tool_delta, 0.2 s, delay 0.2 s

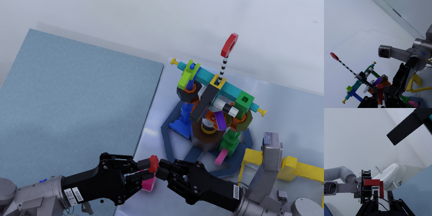R 3 845 260, -92 -21 33, 13 62 78, 18. L -26 811 250, 95 -20 22, 30 73 -62, 11. Camera 1031, 0 91 41, 100 0 0

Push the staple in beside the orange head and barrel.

R499499506500499500499 L500500500500500500489
